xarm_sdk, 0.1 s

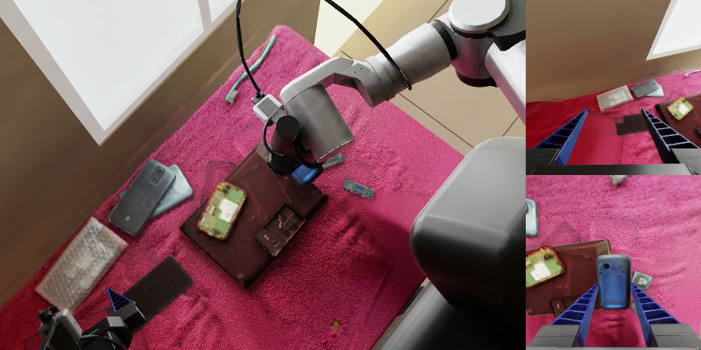R 379 -131 76, 19 -4 -98, -12 -99 1, 60. L 443 322 229, 79 -22 -57, -26 -96 0, 103. Camera 169 193 1183, 20 -22 -95, -76 -65 -1
right.set_servo_cartesian([379.0, -131.4, 76.2, 179.2, -11.3, -6.7])
right.set_gripper_position(493)
left.set_servo_cartesian([442.7, 322.3, 228.9, 179.9, -55.5, -15.3])
left.set_gripper_position(850)

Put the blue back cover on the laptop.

right.set_servo_cartesian([348.7, -101.5, 66.7, 179.6, -11.1, -2.0])
right.set_gripper_position(437)
